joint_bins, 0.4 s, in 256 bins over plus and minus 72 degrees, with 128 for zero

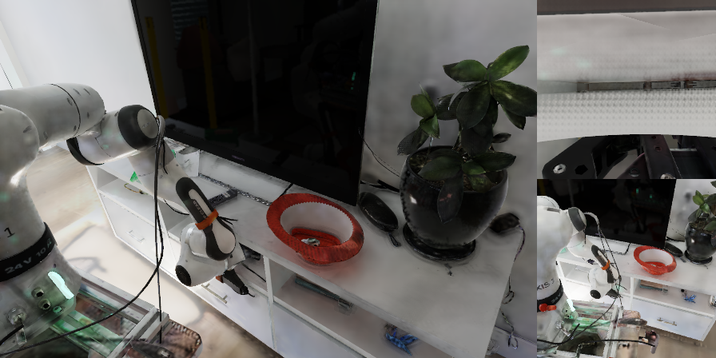R joints 16 100 -19 -81 -156 115 -159, 598 -106 -181, 93 -17 -34, 19 98 3, 18. Camera -173 -640 685, 72 44 -54, 48 -88 -8

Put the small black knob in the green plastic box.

128 128 128 127 128 128 128 1
